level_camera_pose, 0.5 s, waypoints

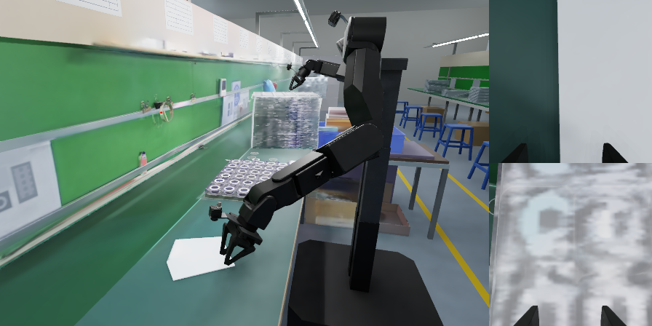R 286 106 1823, -60 80 2, 4 1 100, 34. L -45 437 610, -53 83 -18, -33 0 95, 40. Camera 472, 0 31 95, 100 0 0
R572527706440580502504501600034 L489609403447583482467500595040

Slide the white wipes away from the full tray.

R573528707441581503506501600034 L488610402447583482468501595040
